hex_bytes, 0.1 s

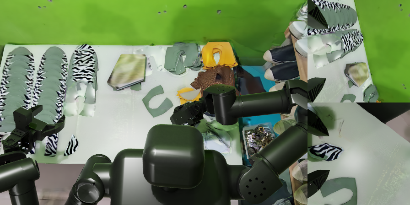R 116 1118 282, -31 95 -8, -47 -8 88, 72. L -394 974 296, 31 57 76, 92 1 -39, 94. Camera 1207, 0 95 32, 100 0 0

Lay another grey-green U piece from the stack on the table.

8008008008008008003928117EC8557EB8587C2000
